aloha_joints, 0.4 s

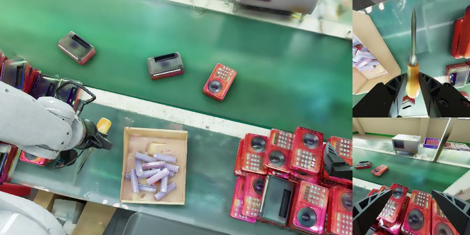R joints -7 21 -30 -132 71 8 -12, 360 -316 207, 78 20 -59, 27 -96 2, 89. L joints 136 44 -80 -131 55 4 -21, 273 295 103, 26 -4 -96, 19 98 1, 28. Camera 82 26 885, 35 9 -93, 24 -97 0
[2.372, 0.775, -1.398, -2.287, 0.967, 0.072, -0.365, 0.32, -0.122, 0.359, -0.528, -2.299, 1.238, 0.145, -0.206, 0.99]

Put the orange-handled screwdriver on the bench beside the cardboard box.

[2.757, 0.702, -1.578, -2.097, 1.059, 0.174, -0.395, 0.00, -0.122, 0.359, -0.528, -2.299, 1.238, 0.145, -0.206, 0.99]
